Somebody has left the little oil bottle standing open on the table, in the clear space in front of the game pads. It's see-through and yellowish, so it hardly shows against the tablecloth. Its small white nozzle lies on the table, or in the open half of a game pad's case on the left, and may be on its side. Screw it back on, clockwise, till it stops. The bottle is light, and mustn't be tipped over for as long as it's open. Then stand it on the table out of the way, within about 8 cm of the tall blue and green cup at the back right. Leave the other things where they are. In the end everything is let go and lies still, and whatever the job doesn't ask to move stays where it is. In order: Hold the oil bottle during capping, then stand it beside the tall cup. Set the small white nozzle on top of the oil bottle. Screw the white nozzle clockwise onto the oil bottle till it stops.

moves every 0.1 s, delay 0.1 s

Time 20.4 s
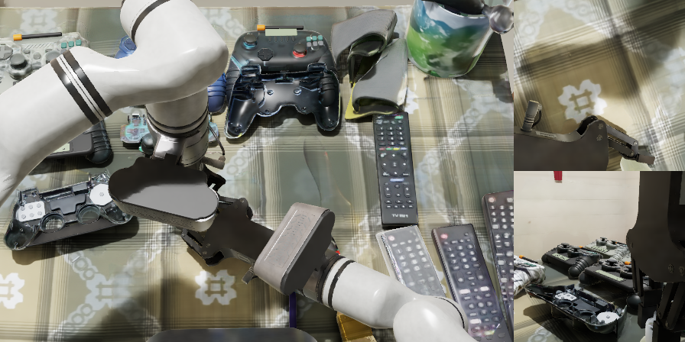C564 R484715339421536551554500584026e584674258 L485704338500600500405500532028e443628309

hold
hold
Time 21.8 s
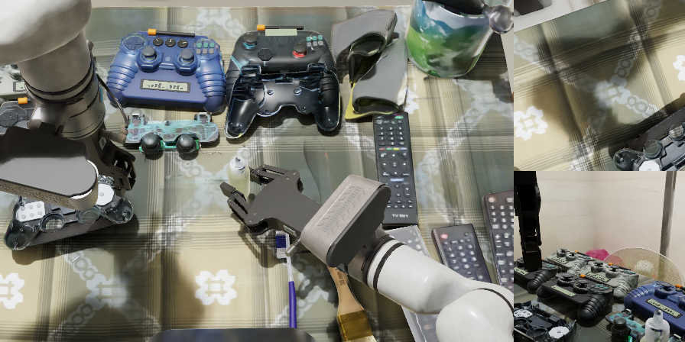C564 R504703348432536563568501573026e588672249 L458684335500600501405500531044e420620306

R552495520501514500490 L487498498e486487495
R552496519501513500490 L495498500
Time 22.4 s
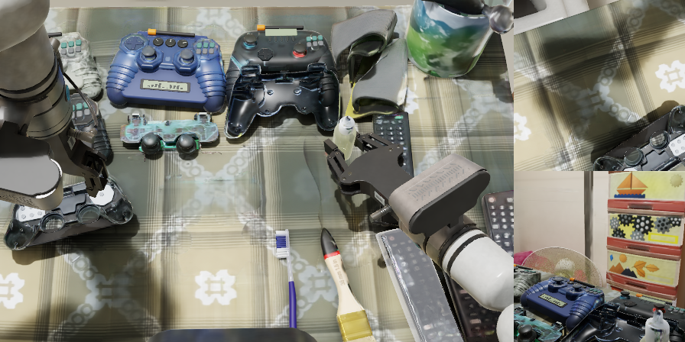C564 R539702362456536582588500547026e589672242 L454684334500600501405500531044e416617304

R548501522500514500490 Le498491499
R549500524501514500490 Le498490499
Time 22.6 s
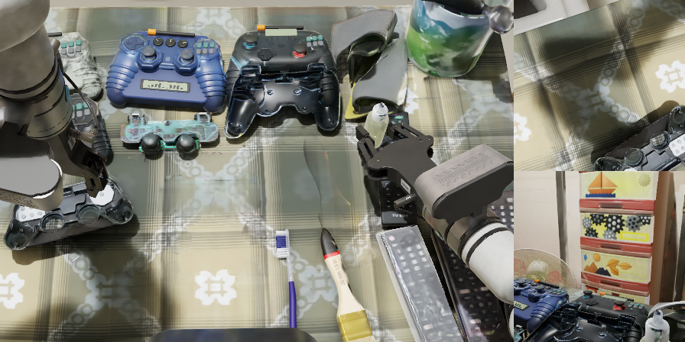C564 R547702366463537585592500540026e588672243 L454684334500600500405500531044e416616304

R547499524501513500490 L500498502
R547499525501514500490 L500501500
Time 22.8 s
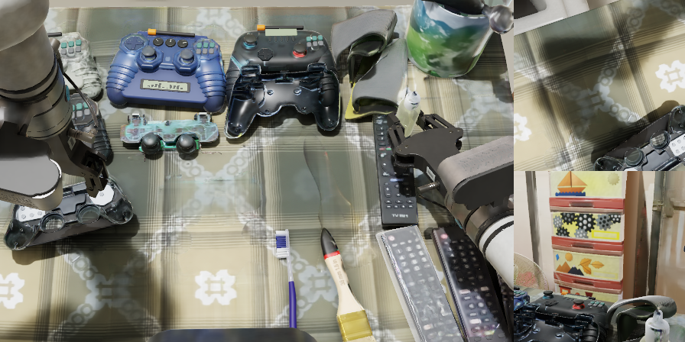C564 R561703372474537589596500528026e586674245 L455684335500600501405500531044e416615304

R547499525501514500490
R545500524501513500490
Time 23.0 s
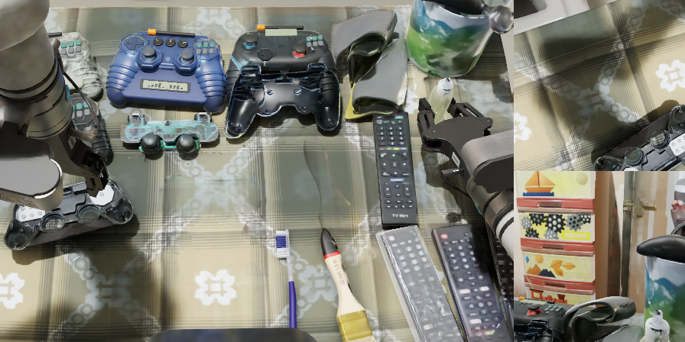C564 R568703376482537591598500520026e585674247 L454684334500600501405500531044e416615304

R532507525501509500490
R519513525501506501490
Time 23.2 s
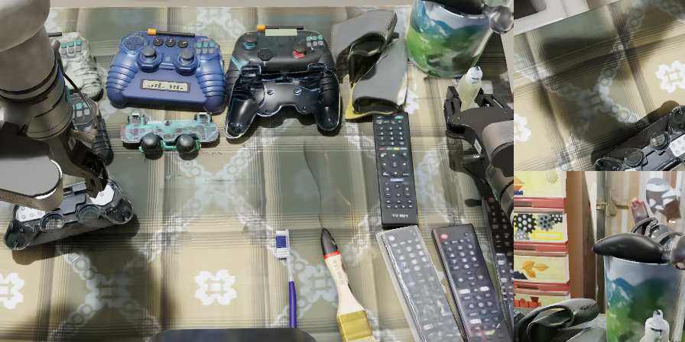C564 R576705381489537592599500512026e583675251 L454684334500600501405500531044e416615304

R507516523
R500516522 Le499493499
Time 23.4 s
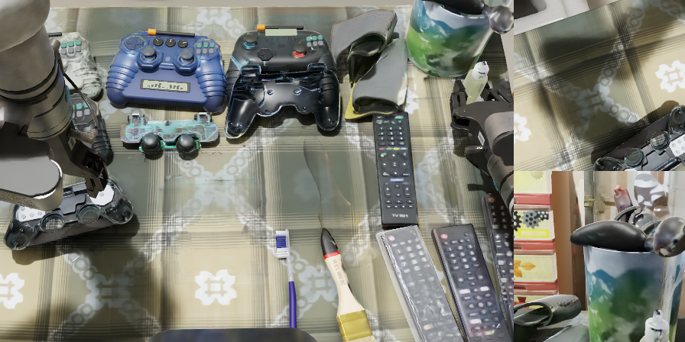C564 R578710386491537593600500510026e584675255 L454684334500600501405500531044e415614304

R497512514 Le499493499
R500506507
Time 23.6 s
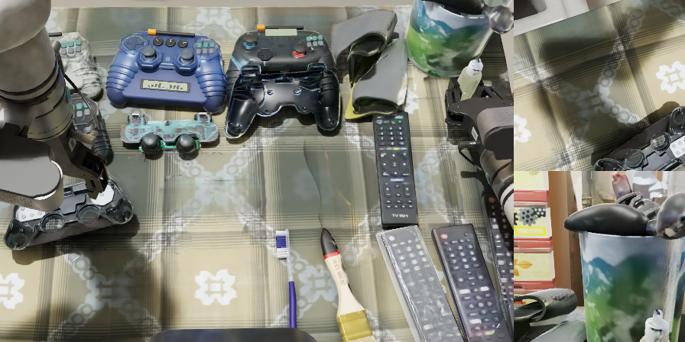C564 R577714388490537593599501510026e585674258 L454684334500600501405500531044e415614304

R501503503
R501501502
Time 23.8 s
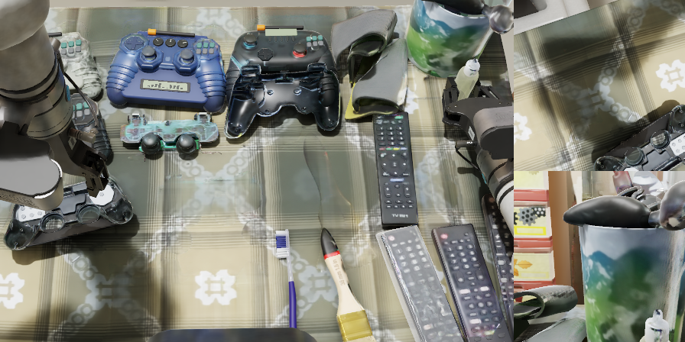C564 R578714389491536593600500510026e586673259 L455684335500600501405500531044e415613304

hold
hold
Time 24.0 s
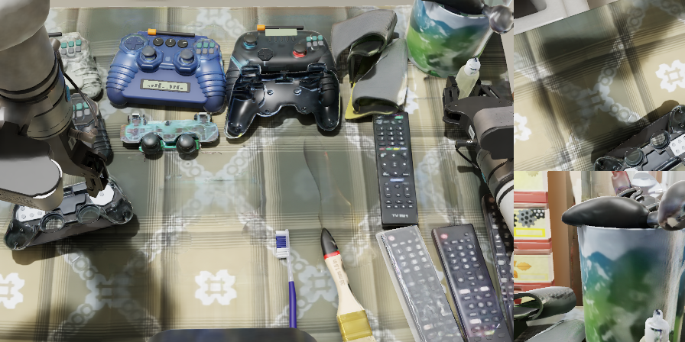C564 R578714389491535593600501510026e586673260 L454684334500600501405500531044e415613304

hold
hold
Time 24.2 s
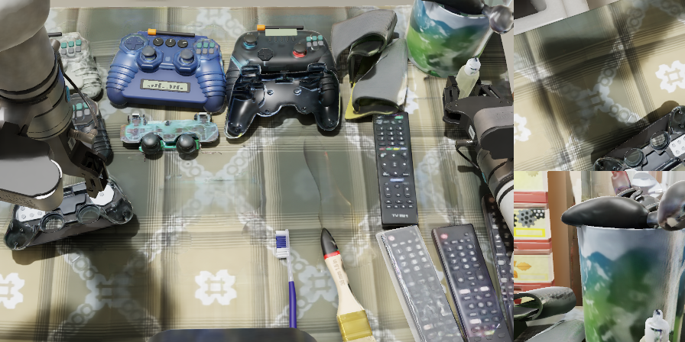C564 R578714389491535593600500510026e586673260 L454684334500600501405500531044e415613304

R500501500500500500514
R500501500500500500514
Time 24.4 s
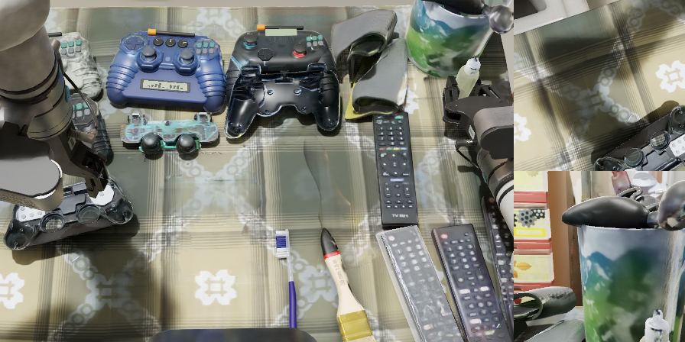C564 R578715389491536593600500510032e586673260 L454684334500600501405500531044e415613304

R500501500500500500512
R500497501
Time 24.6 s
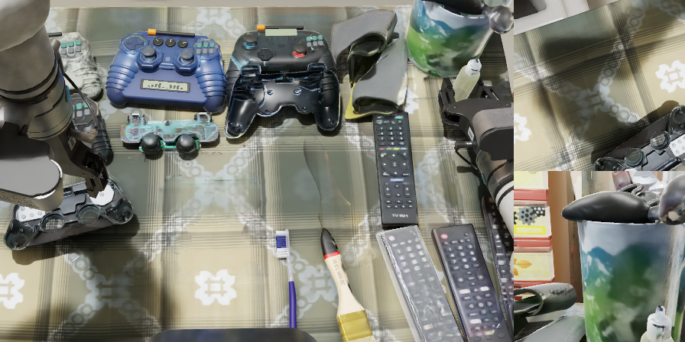C564 R578715389491536593600500510039e586673260 L454684334500600501405500531044e415613304

R500498501
hold
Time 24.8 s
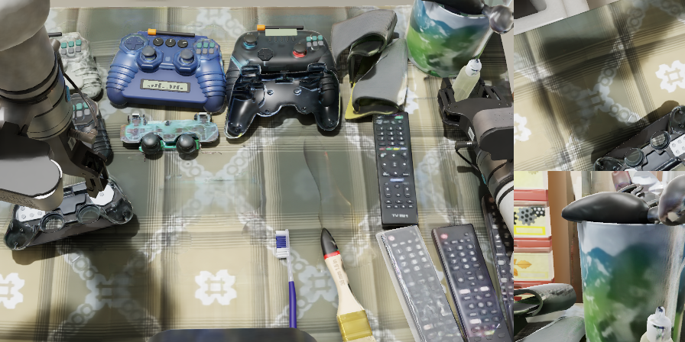C564 R578715389491536593600500510040e586673260 L454684334500600501405500531044e415613304

hold
R501496487500500500508
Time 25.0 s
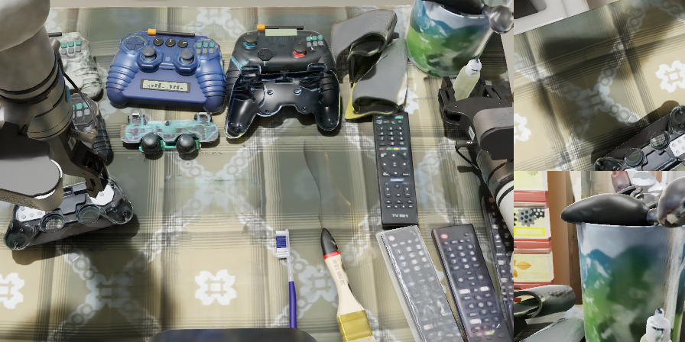C564 R578715389491536593600500510040e586673259 L454684334500600501405500531044e415613304

R502493473500500500508
R505487464499500500507
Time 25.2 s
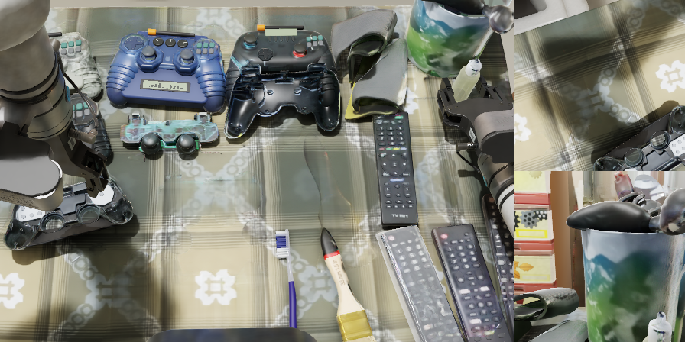C564 R578712385490535593599500510046e586674254 L454684334500600501405500531044e415613304

R505480461
R506472461
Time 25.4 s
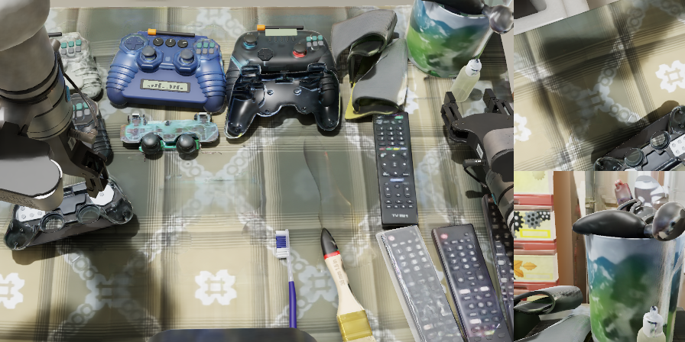C564 R578706375490535593599500511049e584674244 L454684334500600501405500531044e415613304

R506471459
R505483476
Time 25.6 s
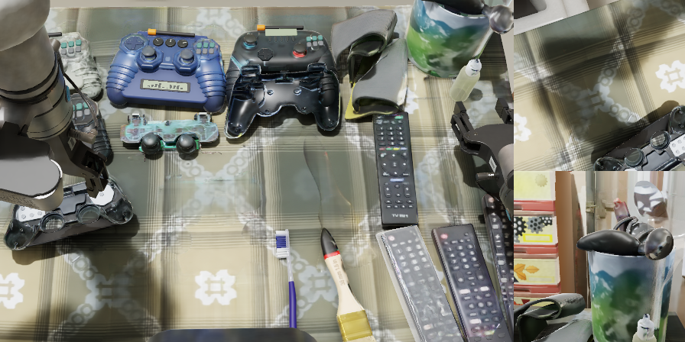C564 R579700369490535593599500511049e584674240 L454684334500600501405500531044e415613304

R504498492
R501502498
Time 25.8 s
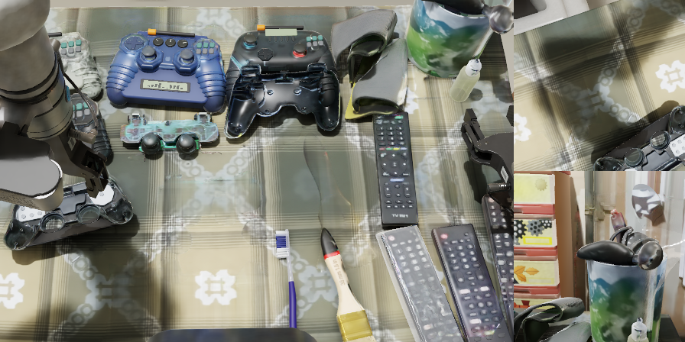C564 R580700367490536593599500511049e583674237 L454684334500600501405500531044e415613304

hold
hold
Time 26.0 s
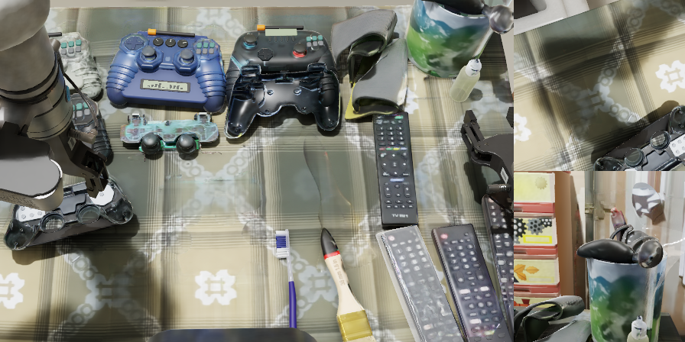C564 R580700367490536593599500510049e583673237 L454684334500600501405500531044e415613304

hold
hold
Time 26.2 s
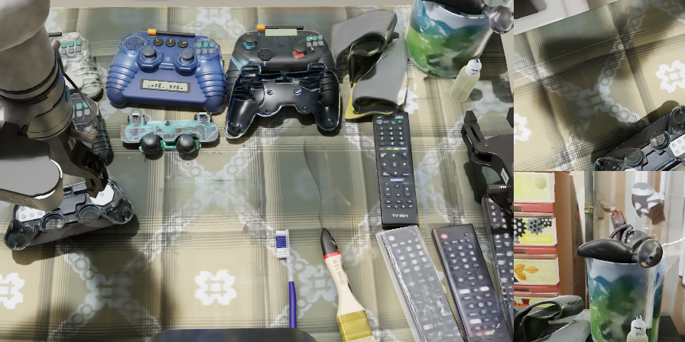C564 R580700367490536593599500510049e583673237 L454684334500600501405500531044e415613304

hold
hold
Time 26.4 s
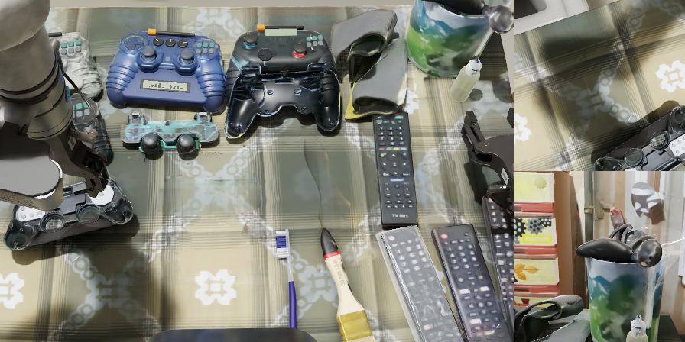C564 R580700367490536593599500510049e583673237 L454684334500600501405500531044e415613304

hold
hold
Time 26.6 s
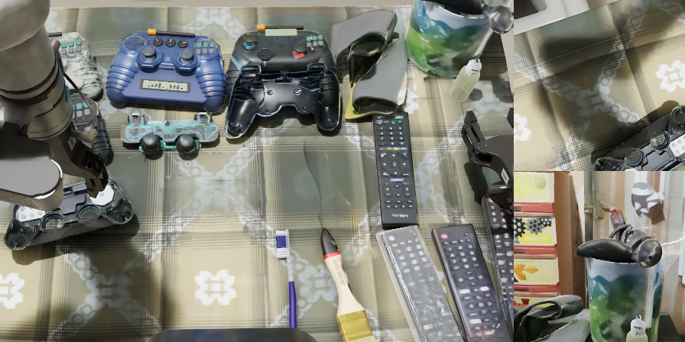C564 R580700367490536593599500510049e583673237 L454684334500600501405500531044e415613304

hold
hold
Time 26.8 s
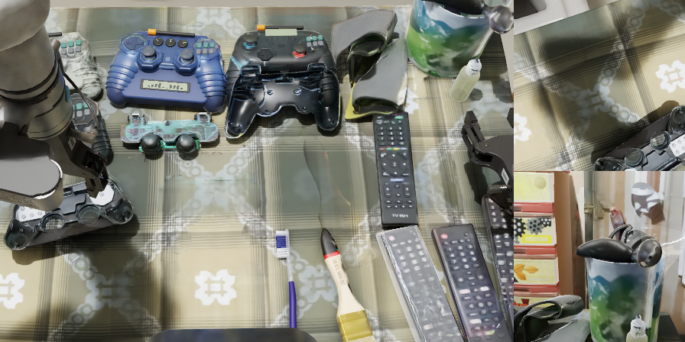C564 R580700367490536593599500510049e583673237 L454684334500600501405500531044e415613304

hold
hold
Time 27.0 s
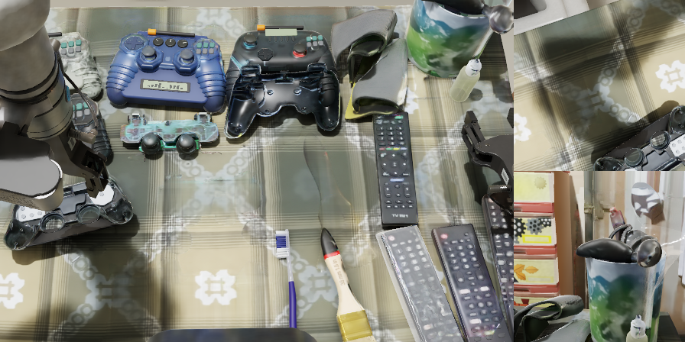C564 R580700367490536593599500510049e583673237 L454684334500600501405500531044e415613304

done
